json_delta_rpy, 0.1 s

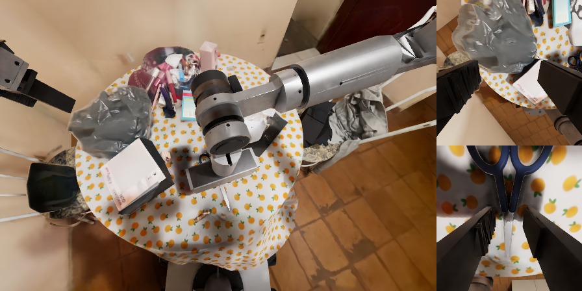R 457 -8 26, 3 1 -100, 32 -95 0, 36. L 569 332 245, 20 -4 -98, -18 -98 1, 72. Base. Head 0 66. Camera 372 0 472, 41 0 -91, 0 -100 0

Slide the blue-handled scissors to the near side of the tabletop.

{"right": {"position": {"x": 0.0, "y": 0.1, "z": -0.6}, "rotation": {"roll": 0.0, "pitch": 0.1, "yaw": 0.0}}}
